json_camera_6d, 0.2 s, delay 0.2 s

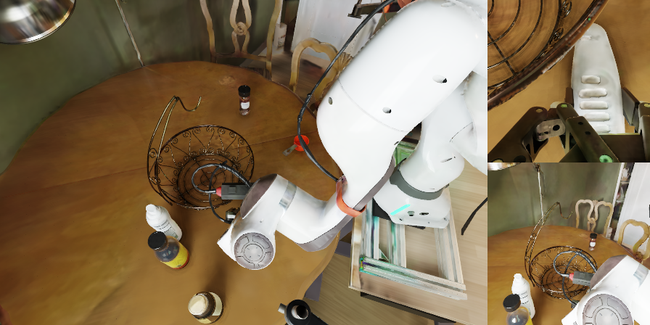R 19 147 754, 1 -2 100, 100 1 -1, 50. Camera 732, 0 -54 -84
{"arm": {"position": [0.019, 0.147, 0.754], "rotation": [0.011, -1.000, -0.021, 1.000, 0.011, -0.006], "gripper": 0.050}}

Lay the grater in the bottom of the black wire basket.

{"arm": {"position": [0.020, 0.150, 0.752], "rotation": [0.007, -1.000, -0.020, 1.000, 0.008, -0.005], "gripper": 0.009}}
